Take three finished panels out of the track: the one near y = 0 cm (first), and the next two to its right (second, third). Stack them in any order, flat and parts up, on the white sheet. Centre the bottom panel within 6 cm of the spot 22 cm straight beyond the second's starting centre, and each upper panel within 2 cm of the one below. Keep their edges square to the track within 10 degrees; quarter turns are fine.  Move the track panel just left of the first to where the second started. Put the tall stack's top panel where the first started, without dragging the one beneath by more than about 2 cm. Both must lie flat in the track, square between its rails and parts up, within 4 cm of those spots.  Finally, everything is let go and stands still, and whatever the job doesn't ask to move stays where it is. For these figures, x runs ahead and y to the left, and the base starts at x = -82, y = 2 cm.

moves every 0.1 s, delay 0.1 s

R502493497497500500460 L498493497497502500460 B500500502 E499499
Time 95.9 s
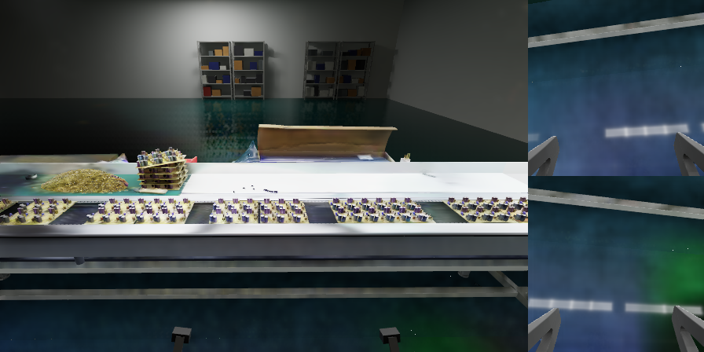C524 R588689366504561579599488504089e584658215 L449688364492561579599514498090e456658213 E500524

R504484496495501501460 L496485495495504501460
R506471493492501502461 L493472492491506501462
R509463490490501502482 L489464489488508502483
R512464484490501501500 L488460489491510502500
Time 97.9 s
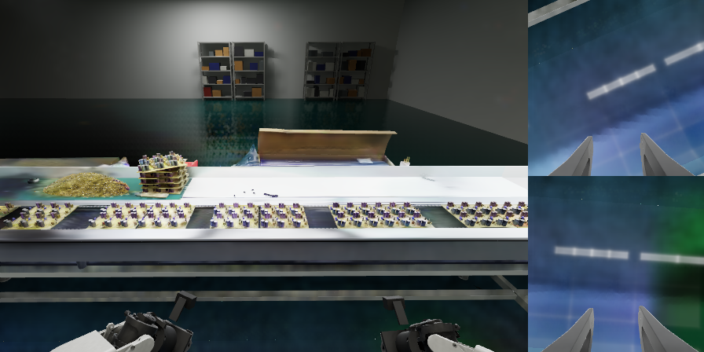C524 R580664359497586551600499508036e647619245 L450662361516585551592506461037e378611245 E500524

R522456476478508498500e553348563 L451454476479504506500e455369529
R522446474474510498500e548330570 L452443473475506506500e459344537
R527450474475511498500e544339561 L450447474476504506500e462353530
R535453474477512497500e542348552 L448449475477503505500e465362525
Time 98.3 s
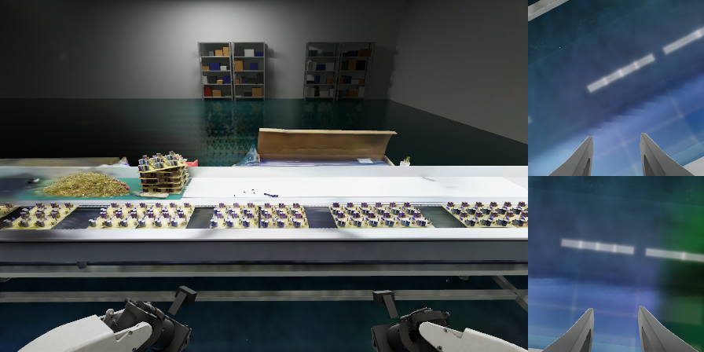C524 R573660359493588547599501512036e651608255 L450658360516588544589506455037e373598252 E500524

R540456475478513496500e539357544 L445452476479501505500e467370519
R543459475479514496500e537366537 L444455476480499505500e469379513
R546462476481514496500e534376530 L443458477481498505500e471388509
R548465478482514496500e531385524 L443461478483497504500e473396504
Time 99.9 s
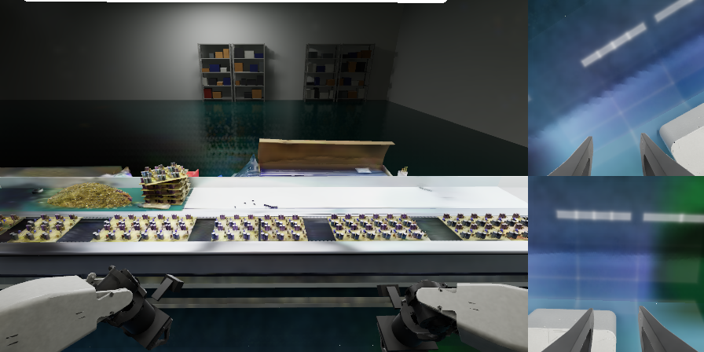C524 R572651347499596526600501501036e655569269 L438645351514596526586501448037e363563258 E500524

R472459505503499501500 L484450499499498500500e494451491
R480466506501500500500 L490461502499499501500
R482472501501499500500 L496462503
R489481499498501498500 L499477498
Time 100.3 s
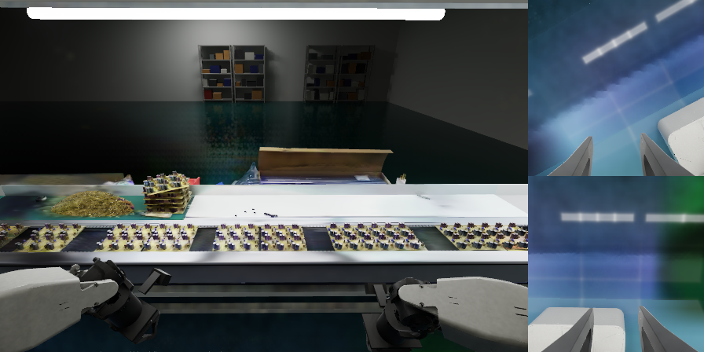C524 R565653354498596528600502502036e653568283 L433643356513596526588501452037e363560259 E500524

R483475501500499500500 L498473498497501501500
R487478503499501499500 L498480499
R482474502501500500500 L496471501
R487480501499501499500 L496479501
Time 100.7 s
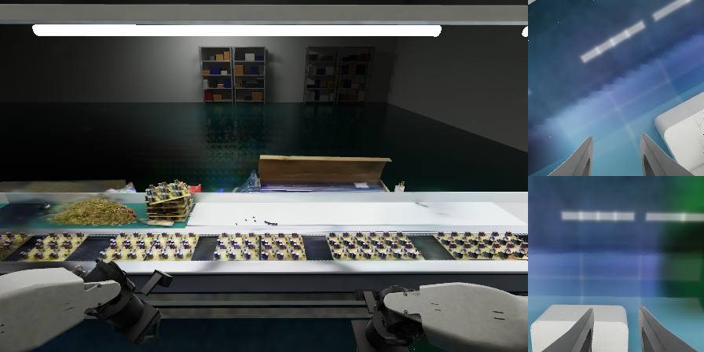C524 R560657348499596527600501501036e649570281 L434645352514596524587500451037e364561256 E500524

R481476501500499500500 L497472502
R487481501499501499500 L497481501
R480476501 L496472504
R475473502501499501500 L494465509
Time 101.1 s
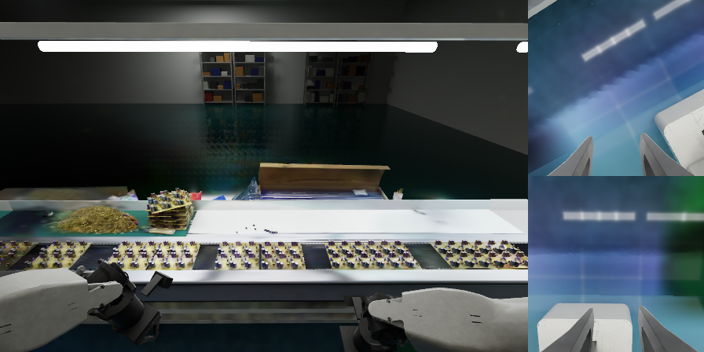C525 R556662345499596527600501500036e646572283 L435648351513596523587500450037e366562255 E500524

R480477501499500499500 L496474506
R478477502501499500500 L494471509
R486481502499501499500 L497479505
R479480501e482475513 L495476509
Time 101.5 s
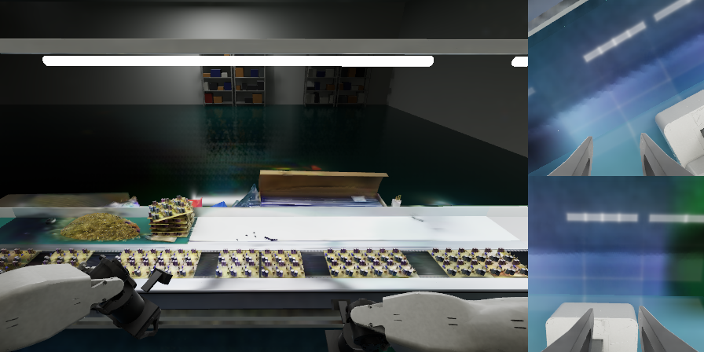C524 R547667349498596527600501502036e640576291 L432650356513596524587500451037e365564259 E500524

R473477502500500500500e477471516 L492469516
R477479501498501498500e477471515 L495475511
R475479501499500499500e475471515 L493475513
R485484502498502498500e479472511 L495483507
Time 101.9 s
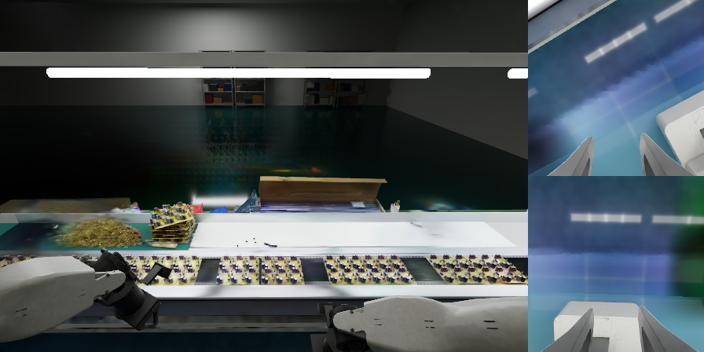C524 R537669349497596528600502503036e633577296 L429648361513596523587500451037e366561261 E500524

R479482501498502498500e476473512 L493479513
R485485501498502498500e479473510 L495485507e505486502
R476481501e474473512 L493479515e507486505
R469479501e470473514 L490479519e509483509
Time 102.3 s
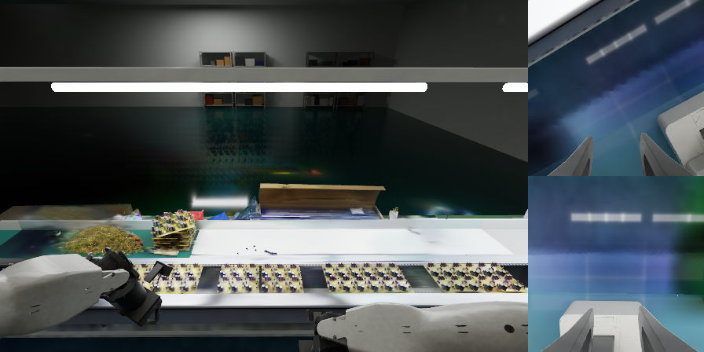C524 R532680348498596527600502501036e626586297 L428655366514596524587500450037e368568265 E500524

R476482501e472473511 L490491510
R473482501e470474511 L492487513
R469481502e467475511 L492479521e512481512
R477484502e475480508 L492481519e509490507
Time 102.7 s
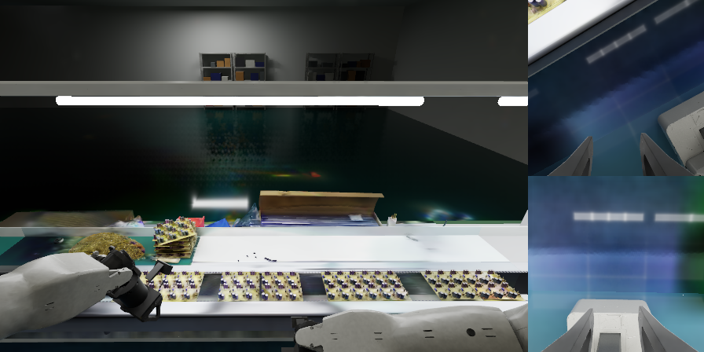C524 R522681352498596527600502502036e617585306 L425655376514596523587499451037e372567271 E500524

R472483501e472480508 L492483518
R469483501 L490492513497500501500
R476485502 L490492513
R475485500 L495482518e510487510
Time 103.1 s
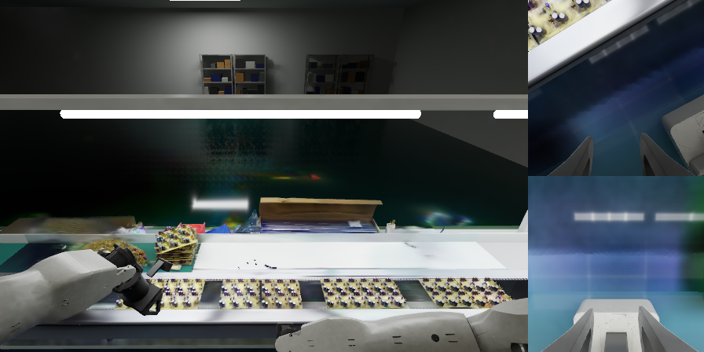C524 R514687350499597526600501500036e609590304 L423660382513597522587500450037e377571275 E500524

R478486501 L496480518e510488510
R480488503 L493487516
R484489503 L492497507
R484488500 L495493506
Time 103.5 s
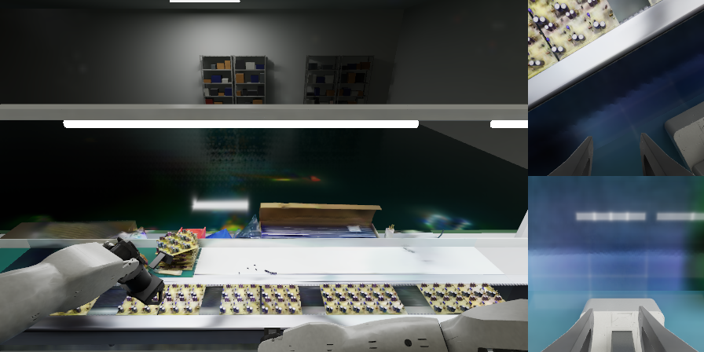C524 R504699348500597526600500500036e599601304 L419668387513596524587500451037e379582277 E500524

R488491501 L496491508
R491493502 L496492508
R493494502 L496493507
R491492501 L497493505e504497503
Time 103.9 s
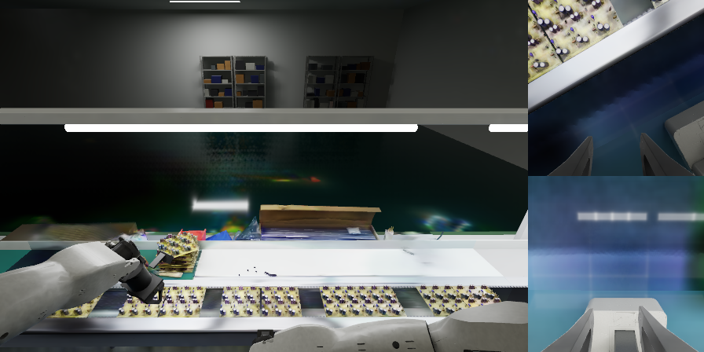C524 R502697350499597526600501502036e597599307 L419666390513596523588500452037e384578279 E500524

R491492501 L497493506e503501502
R492493503 L496497504
R496494503 L496501499
R498495502 L497500498
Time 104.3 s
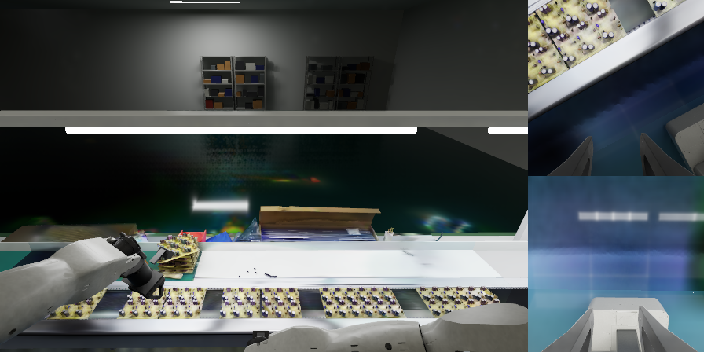C524 R499698349499597526600501502036e595600307 L419665393513596524587500452037e386580280 E500524

R499495502 L498500497
R500495502 L498500497
R500495502 L498499499
R500496501 L498498499
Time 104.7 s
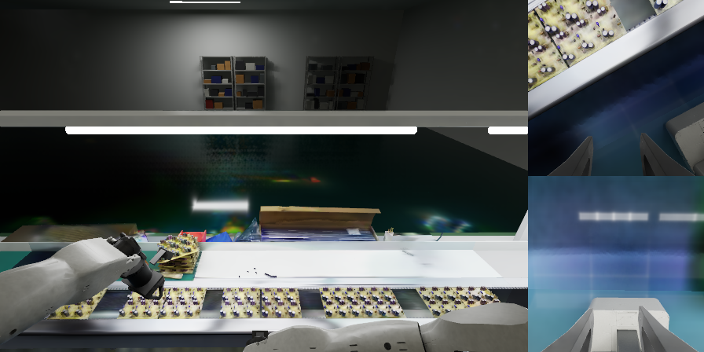C524 R499698349498597526600501502036e594600307 L419666393513596524587500452037e386580280 E500524

R500497501 L499499499
R500497500
R500497500
R500497500 L500498500
R500498500 L500498500
R499498500
hold
L500498500
R500498499
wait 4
R500499500500500500500 E500667
E500667
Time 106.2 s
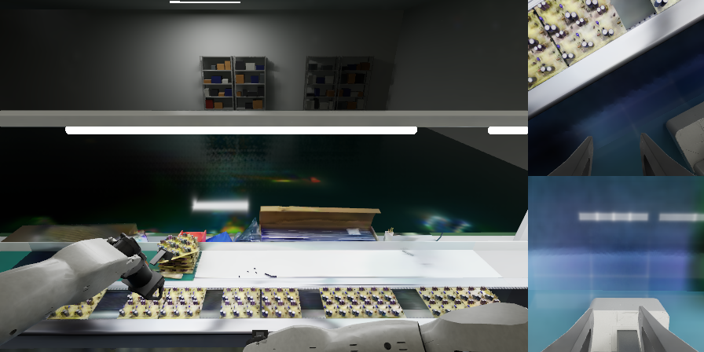C524 R499697350498597526600501502036e594600307 L419666393513596524587500451037e386580280 E500529

E500625
E500551
E500509
hold
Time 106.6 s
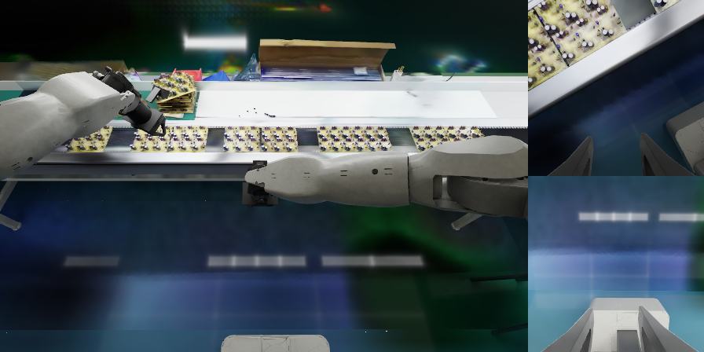C557 R495689347499597526600501502036e590591304 L415657391513596523587500451037e381571278 E500558

hold
B505499500
B510497500
R500498500 B515496500
R500498499 B518495500
B519495500
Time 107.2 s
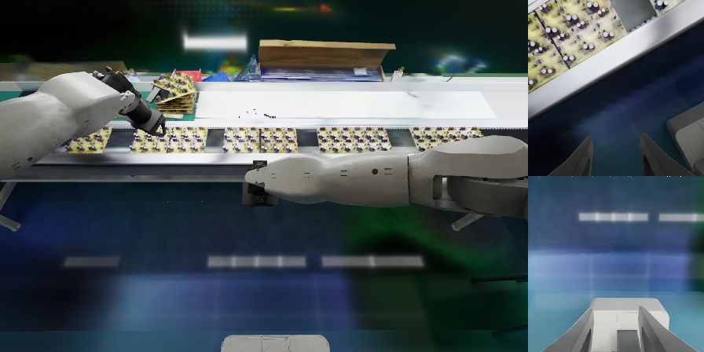C558 R499691347499597526600501501036e594593303 L419659392513596523587500450037e385573279 E500558

B519495500
B519495500
B519495500
B519494500
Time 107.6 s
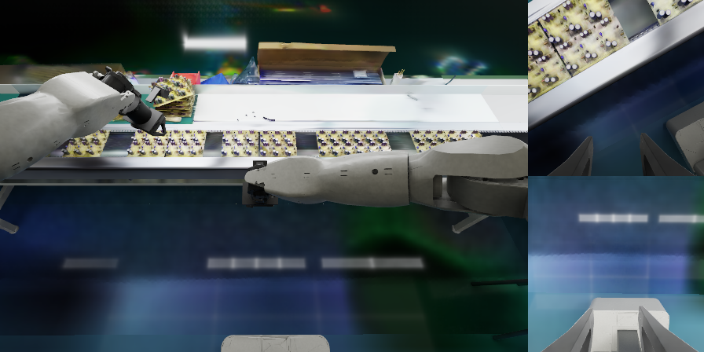C558 R501687343499597526600501501036e595590299 L421655387513596523587500450037e386570275 E500558

B519494500
B519494500
B519494500
B519495500
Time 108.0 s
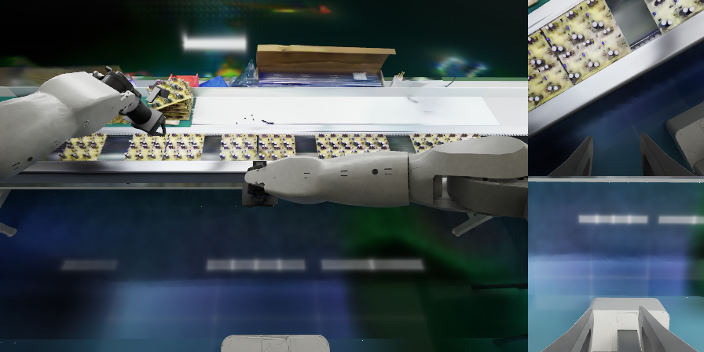C558 R497687345499597526600501501036e592589302 L417655389513596523587500451037e383569277 E500558

B519495500
B519495500
B519495500
B518494500
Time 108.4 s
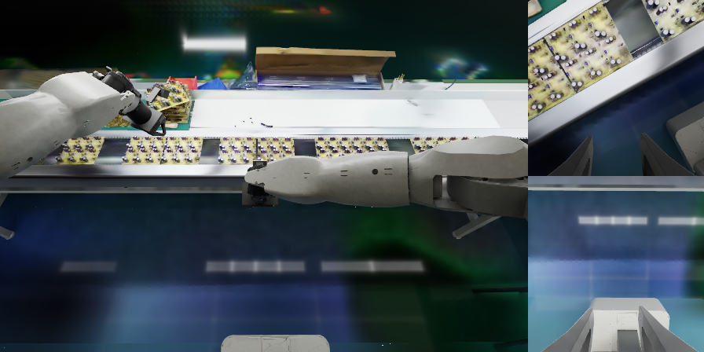C557 R494688353499597526600501501036e589591310 L414657397513596523587500451037e380571284 E500558

B518494500
B518494500
B519495500
B519495500
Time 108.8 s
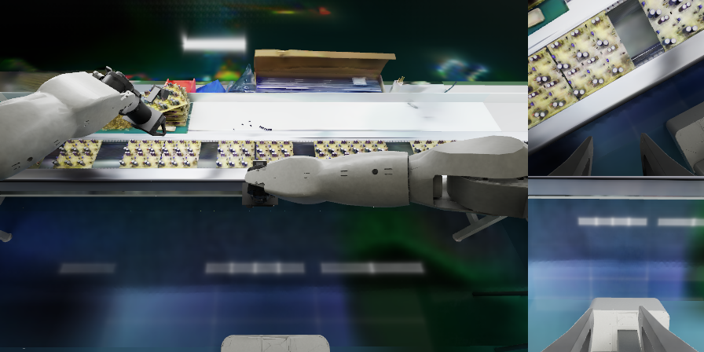C557 R494688348499597526600501501036e589591304 L415656392513596523587500450037e380570280 E500558

B519495500
B519495500
B519495500
B519494500
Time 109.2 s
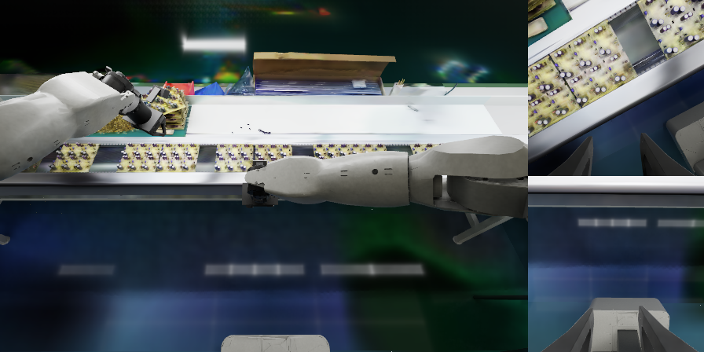C558 R497688345498597526600501501036e593591302 L418656389513596523587500451037e384570277 E500558

B519494500
B519494500
B519495500
B519495500
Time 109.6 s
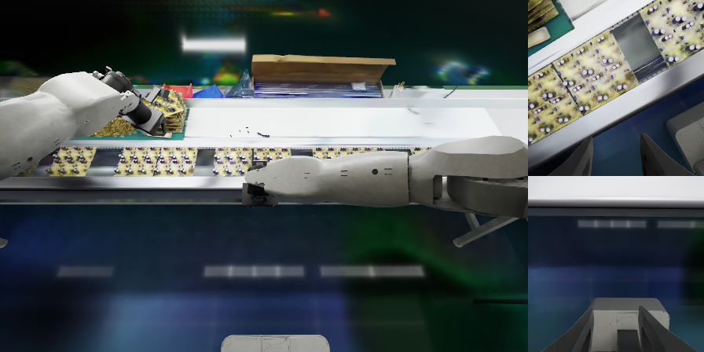C558 R495691344499597526600501501036e589593300 L415659388513596523587500450037e381573276 E500558

B519495500
B519495500
B519494500
B519494500
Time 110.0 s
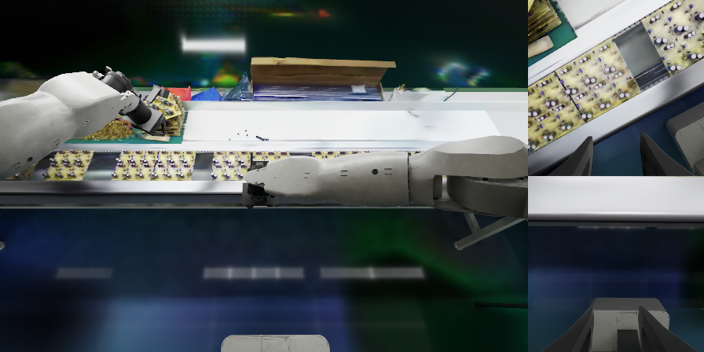C558 R498691344499597526600501500036e593593300 L419659389513596523587500450037e384573277 E500558

B519494500
B519495500
B519495500
B519495500
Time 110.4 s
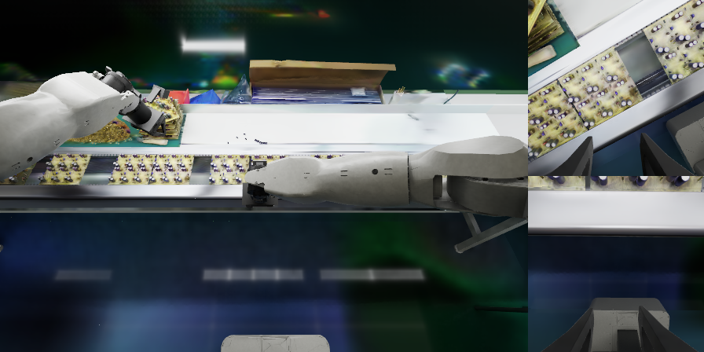C557 R496689347498597526600501503036e592592306 L415658390512596524588500453037e384572277 E500558

B519495500
B519494500
B519494500
B519494500
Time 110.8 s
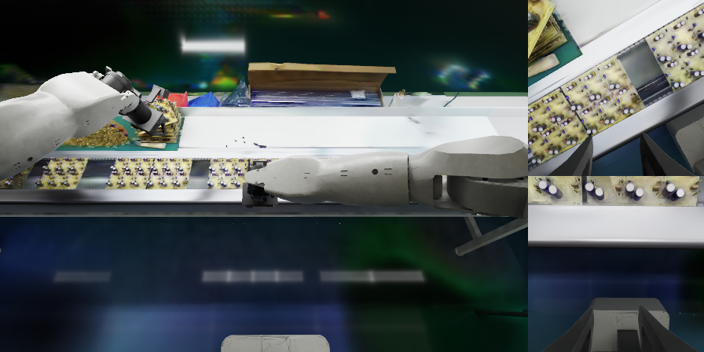C557 R496691350499597526600501501036e590594306 L416660394513596523587500450037e382574282 E500558

B519495500
B519495500
B519495500
B519495500
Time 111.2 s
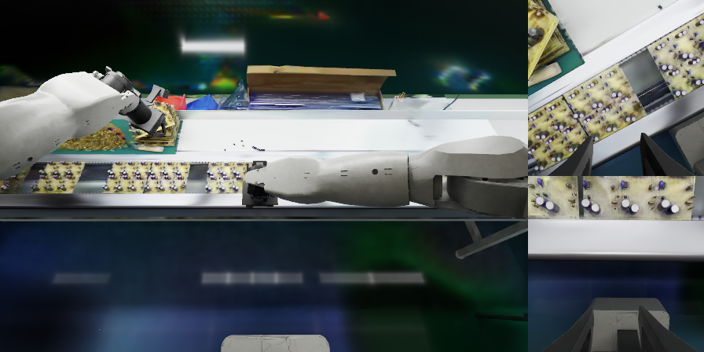C557 R499687348498597526600501504036e595590307 L418656390512596524588500453037e387570277 E500558

B519494500
B519494500
B519494500
B519494500
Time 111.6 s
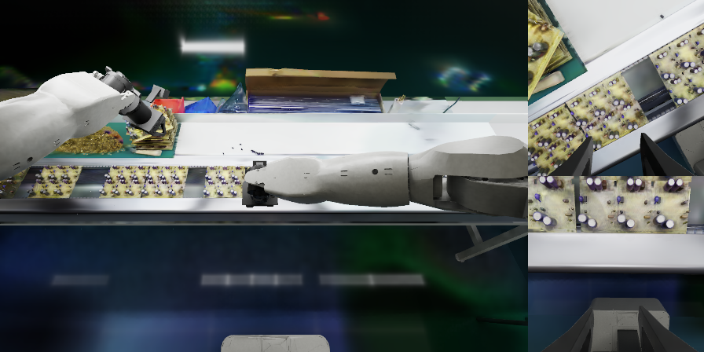C558 R499690346499597526600501501036e594592303 L419658391513596523587500450037e385572278 E500558

B519495500
B519495500
B518495500
B518495500
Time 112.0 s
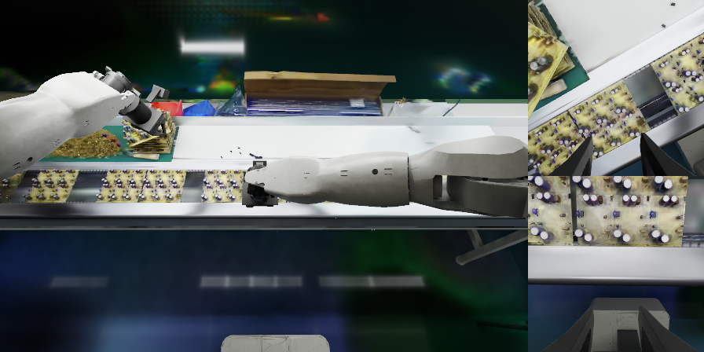C558 R501691349499597526600501500036e596593305 L422659394513596523587500450037e387573282 E500558

B518495500
B519494500
B519494500
L500498501 B519494500
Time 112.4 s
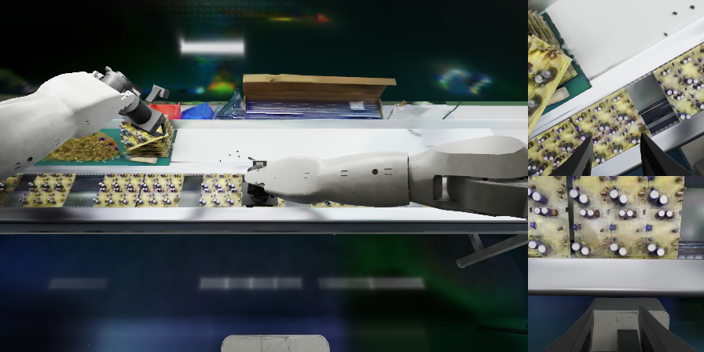C558 R502687343499597526600501500036e596590299 L423656388513596523586500450037e387570276 E500558

B519494500
B519495500
B519495500
B519495500
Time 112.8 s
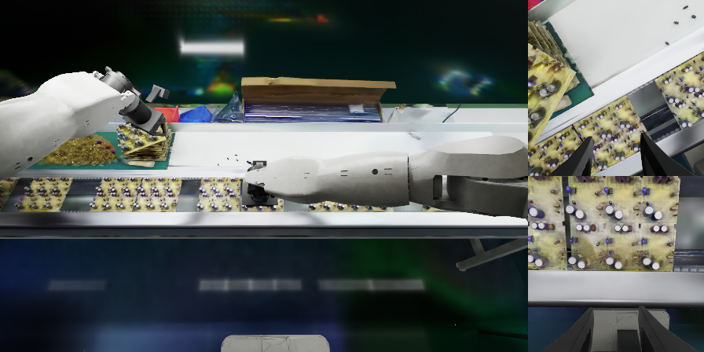C558 R498690347498597526600501501036e593592304 L418658391513596523587500451037e385572278 E500558

B519495500
B519495500
B519494500
B519494500
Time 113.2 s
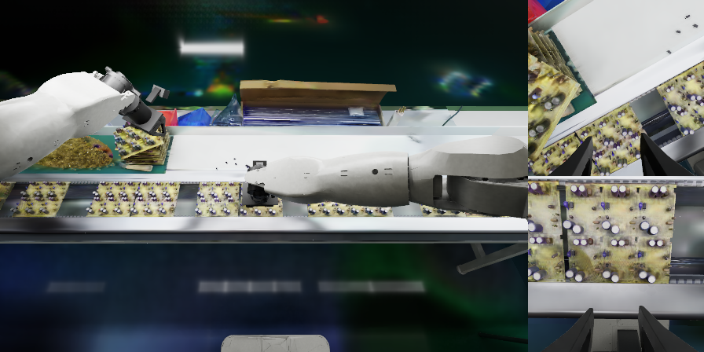C558 R498688346499597526600501499036e592591301 L419657392513596523586500449037e383571280 E500558

B519494500
B519495500
B519495500
B519495500
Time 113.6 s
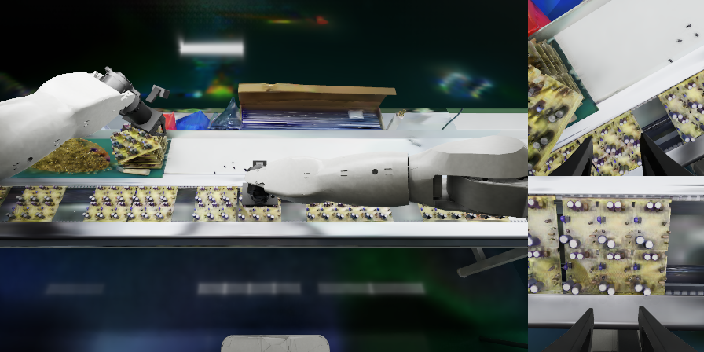C558 R498690345499597526600501500036e593593301 L419659390513596523586500450037e384573278 E500558

B519495500
B519494500
B514496500
B509497500
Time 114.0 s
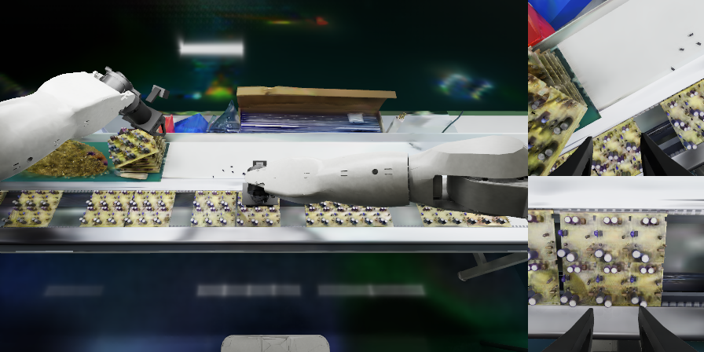C558 R496690345499597526600501501036e591593301 L416658389513596523587500450037e382572276 E500558

B505498500
hold
hold
hold
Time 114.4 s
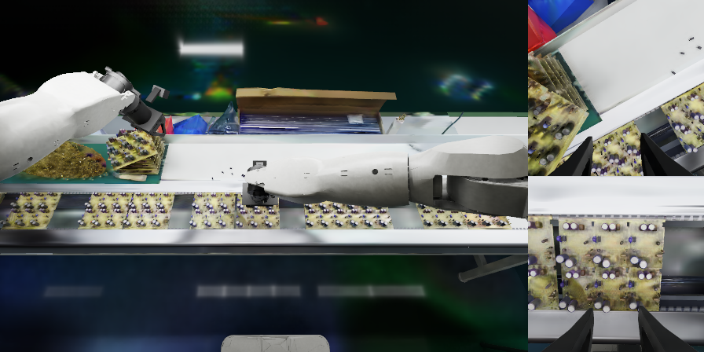C557 R498687350499597526600501501036e593590307 L418656394513596523587500451037e384570281 E500558

hold
R498503501 L497499500500496500500
R497508502 L494500501500492500500
R494517504 L487503501500485499500
R492526504499500499500e486531485 L481508501499481499500
R492532501e485540479 L475508501499480499500
